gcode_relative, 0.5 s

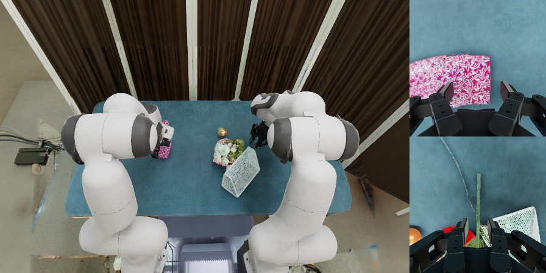R 519 -229 75, -18 35 -92, -89 -46 0, 29. L 471 251 45, -1 -1 -100, -99 14 0, 67. Camera -152 26 1131, 55 0 -83, 3 -100 3

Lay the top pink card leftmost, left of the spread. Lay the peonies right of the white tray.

T1 G91 G1 X-3.0 Y5.9 Z-16.3 A0.0 B0.0 C0.0 S29.5
T2 G91 G1 X0.0 Y-0.6 Z-10.5 A0.0 B0.0 C0.0 S67.0
